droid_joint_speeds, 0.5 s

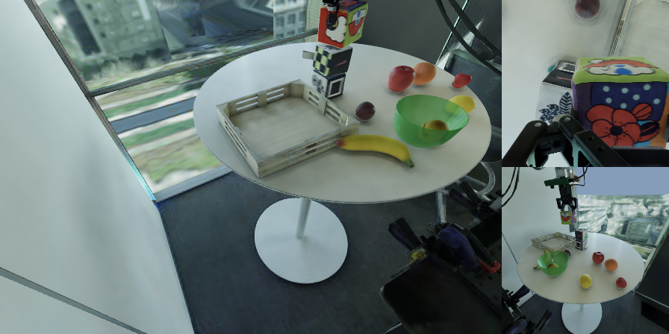R joints 6 18 -1 -93 -2 113 -6, 658 56 260, 3 -3 -100, -23 97 -4, 71. Camera 162 535 449, 63 -26 -73, -45 -89 -7

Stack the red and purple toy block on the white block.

[-0.07, 0.30, -0.06, 0.41, 0.03, -0.11, 0.15, 0.65]
